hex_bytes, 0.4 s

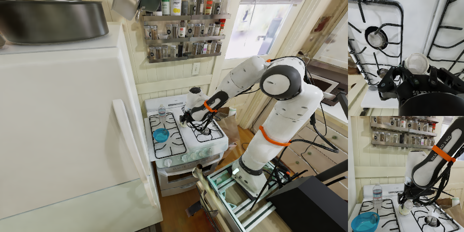R 112 718 722, -6 98 17, -95 0 -32, 67. Camera 799, 1 67 74, 100 -1 0

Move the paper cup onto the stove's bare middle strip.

93180E8AB800800800390
